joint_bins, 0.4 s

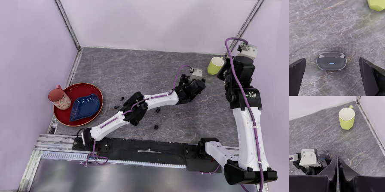R joints 4 56 75 -40 19 13, 297 -325 362, 91 -24 -32, -29 -95 -10, 0. L joints -64 154 136 -10 -46 -22, 399 -247 93, 91 -24 -33, -24 -97 3, 83. Camera -191 6 919, 50 3 -87, 7 -100 1

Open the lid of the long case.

129 129 129 127 130 129 0 128 130 131 125 127 129 255
